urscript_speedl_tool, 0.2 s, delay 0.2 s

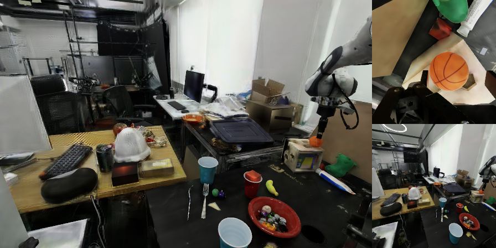R 714 389 877, 0 100 -3, -62 -2 -79, 77. Camera 592, 0 35 94, 100 -1 0

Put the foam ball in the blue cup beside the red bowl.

speedl(in_tool([0.002, -0.001, 0.014, 0.01, 0.00, 0.01]), a=5)
rq_move(37)
